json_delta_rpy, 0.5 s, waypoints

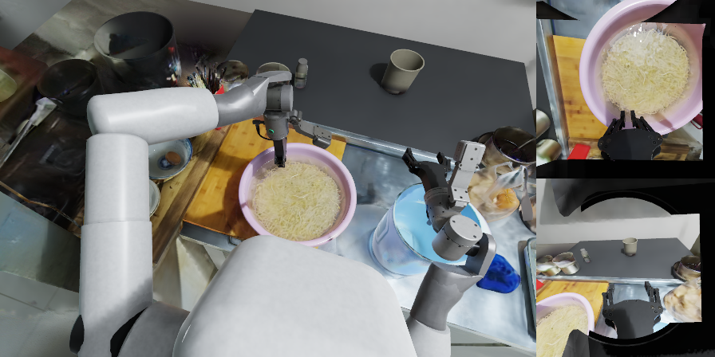R 575 -219 256, 95 16 -26, 17 -99 -1, 72. L 507 130 140, 2 -14 -99, -99 -17 0, 14. Camera 47 30 861, 47 15 -87, 32 -95 1

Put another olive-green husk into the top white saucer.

{"left": {"position": {"x": -8.2, "y": -36.5, "z": -48.7}, "rotation": {"roll": 1.2, "pitch": 0.5, "yaw": -7.4}, "grip": 0.20}}
